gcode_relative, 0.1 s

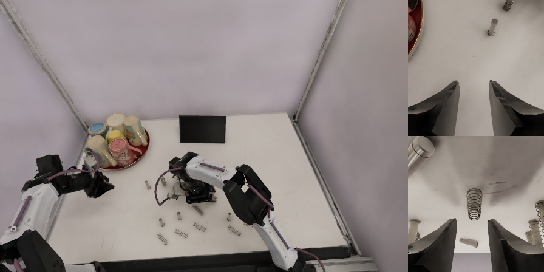R 293 -75 30, 1 -23 -97, 100 0 1, 38. L 317 310 149, 53 -64 -56, -76 -65 2, 36. Camera -105 -46 859, 66 -1 -75, -5 -100 -3

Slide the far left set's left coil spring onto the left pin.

T1 G91 G1 X-0.1 Y-0.2 Z-0.3 A0.0 B0.0 C0.0 S30.7
T2 G91 G1 X0.0 Y0.0 Z0.0 A0.0 B0.0 C0.0 S36.7
